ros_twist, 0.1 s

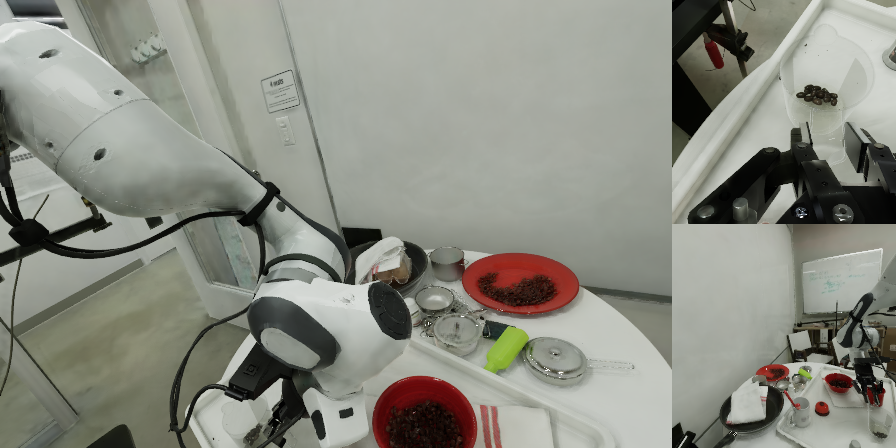R 387 -26 104, -33 62 -71, 88 47 0, 27. Camera 297 -453 578, 55 74 -38, 72 -65 -24

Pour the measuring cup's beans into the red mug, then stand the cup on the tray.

twist: {linear: {x: 0.000, y: -0.004, z: 0.167}, angular: {x: 0.00, y: 0.00, z: 0.00}}
gripper: {position: 0.000}
